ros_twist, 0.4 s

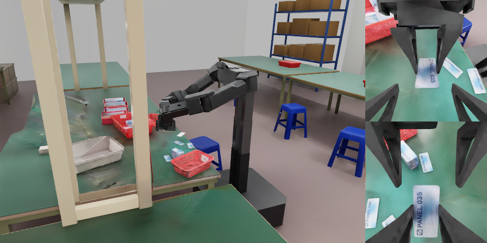R 509 48 136, 17 68 -71, 97 -26 -1, 34. L 523 90 154, -21 -76 -62, -96 27 0, 75. Camera 982 1690 807, -32 -88 -34, -94 34 0

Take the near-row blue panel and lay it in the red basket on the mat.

right_twist: {linear: {x: 0.000, y: 0.000, z: 0.000}, angular: {x: 0.00, y: 0.00, z: 0.00}}
right_gripper: {position: 0.024}
left_twist: {linear: {x: -0.011, y: -0.020, z: -0.028}, angular: {x: 0.06, y: 0.01, z: 0.00}}
left_gripper: {position: 0.076}
